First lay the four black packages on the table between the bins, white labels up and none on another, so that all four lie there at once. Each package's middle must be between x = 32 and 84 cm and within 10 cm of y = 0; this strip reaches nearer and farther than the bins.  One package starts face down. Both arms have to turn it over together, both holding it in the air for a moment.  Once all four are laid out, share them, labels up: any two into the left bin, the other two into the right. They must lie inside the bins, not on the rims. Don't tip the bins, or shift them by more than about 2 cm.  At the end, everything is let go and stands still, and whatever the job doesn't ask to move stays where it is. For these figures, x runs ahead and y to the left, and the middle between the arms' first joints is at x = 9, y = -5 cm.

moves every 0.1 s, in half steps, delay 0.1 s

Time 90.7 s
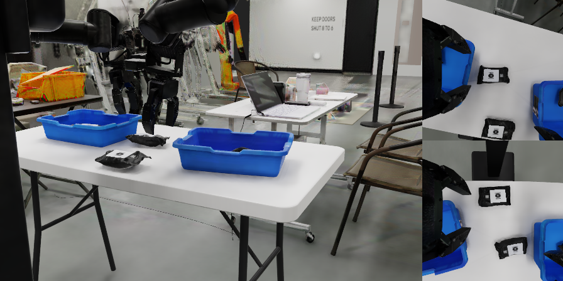C514 R462569550489599510547497588094e509473485 L433568617515599496472500404091e359485575

R439502491498494502500 L535500481
R445502492498494502500 L529502484500504502500
R449504492498496500500 L529502486
R441504492498494502500 L535500479500504502500
R453502491 L525502486
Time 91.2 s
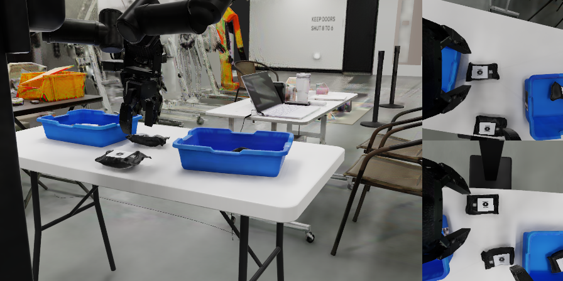C514 R448569549488599508544498590097e502478490 L442568611514599495469500405091e367485574

R463502493498496500500 L517502489500502502500
R475502494 L510502495
R482502495498498500505 L510500497
R486502495498500500505 L510500495500502500505
R482502495498498500505 L512500495
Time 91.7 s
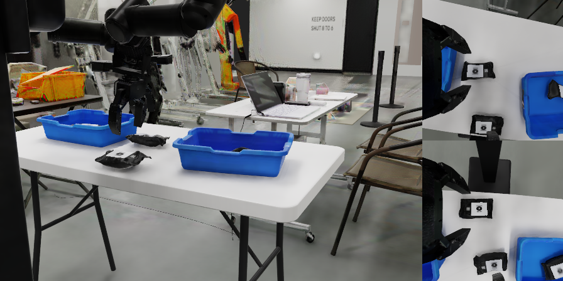C514 R441569548487599507542499591099e498481493 L446569609513599495467500406091e371484573

R484502495 L508502495
R484502495 L510502495
R484502495 L510502495e507490508
R486504495 L506500498e505488510
R494502494 L498498504
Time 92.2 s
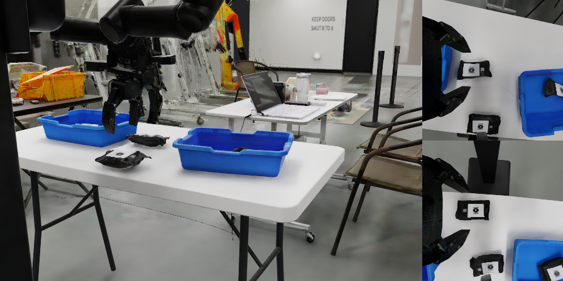C514 R437569548487599506542500591102e496482495 L449569607514599494466499406095e373483573

R498502496 L496500504
R500502494
R500502496
R500502496
R500502496
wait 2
